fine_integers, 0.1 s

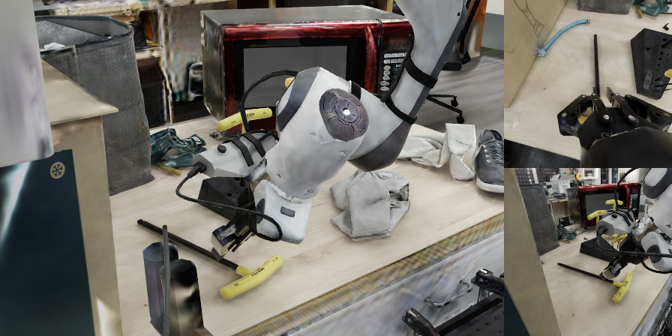R 412 312 36, 60 12 -79, 21 -98 1, 29. Camera -276 772 533, 74 -55 -40, -60 -80 0
41207,31183,3605,-28993,-3058,-9965,2929

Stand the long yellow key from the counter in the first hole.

41152,31575,2409,-28978,-3083,-9914,2906
